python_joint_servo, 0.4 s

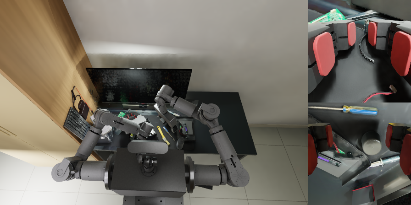R joints 13 111 -3 -41 92 99 -71, 441 -118 79, 16 -17 -97, 75 66 0, 106. L joints -20 114 43 -84 105 -77 42, 553 226 23, 70 35 -62, 42 -91 -3, 35. Camera -176 -44 1320, 56 4 -83, 4 -100 -2
right.servo_j([0.233, 1.940, -0.055, -0.707, 1.598, 1.728, -1.235])
right.gripper.move(0.106)
left.servo_j([-0.346, 1.991, 0.749, -1.462, 1.827, -1.351, 0.732])
left.gripper.move(0.035)

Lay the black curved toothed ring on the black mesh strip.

left.servo_j([-0.317, 1.989, 0.746, -1.465, 1.873, -1.379, 0.709])
left.gripper.move(0.033)
